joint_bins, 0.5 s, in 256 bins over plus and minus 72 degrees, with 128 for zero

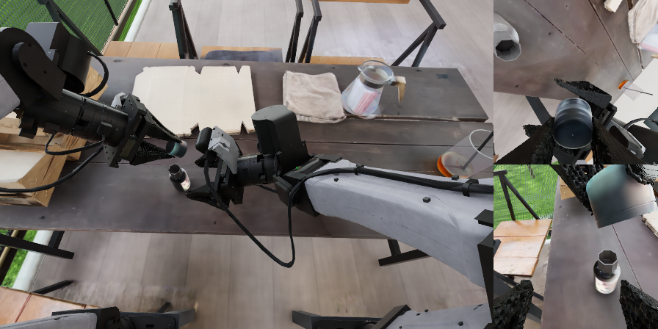R joints 33 98 48 15 -51 -19, 270 102 124, 1 93 -37, 98 -7 -16, 75. L joints 5 88 74 -67 42 -40, 302 142 187, 17 -66 -73, 58 -53 61, 31. Camera 72 8 537, 49 -1 -87, 2 -100 2

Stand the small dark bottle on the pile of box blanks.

154 126 110 159 187 147 207 117 128 129 130 104 87 0
